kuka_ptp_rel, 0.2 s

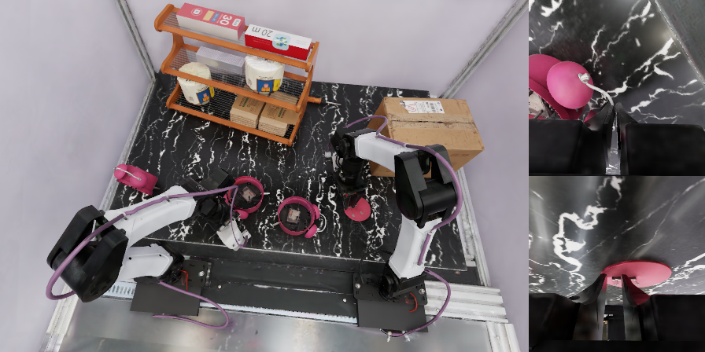R joints 21 116 73 -59 0 0, 250 -209 15, -20 -8 -98, 35 -94 1, 16. L joints -34 72 31 -39 16 99, 172 177 27, 0 -33 -95, -71 66 -23, 5. Camera -114 46 882, 45 2 -89, 7 -100 1

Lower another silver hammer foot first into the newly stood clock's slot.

R: PTP_REL {A1 0.03, A2 0.14, A3 0.07, A4 -0.29, A5 0.06, A6 -0.47}
R: GRIP(3.0)
L: PTP_REL {A1 0.02, A2 -1.64, A3 4.60, A4 -6.78, A5 0.01, A6 0.03}
L: GRIP(0.0)
